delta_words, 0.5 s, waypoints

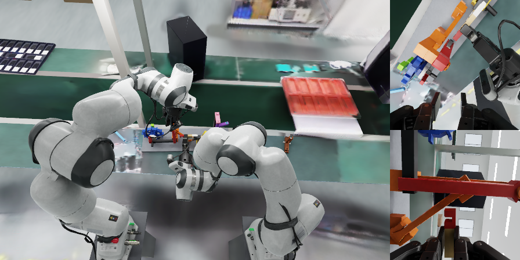R -24 1057 609, 0 0 100, -7 -100 0, 16. L -104 901 578, -22 97 -14, 61 2 -79, 33. Camera 1185, 2 85 53, 100 -2 0

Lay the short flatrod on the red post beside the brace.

R left 13 down 1 away 2 ccw 2 tipleft 3 close 16 L right 1 down 1 away 1 tipaway 0 open 1
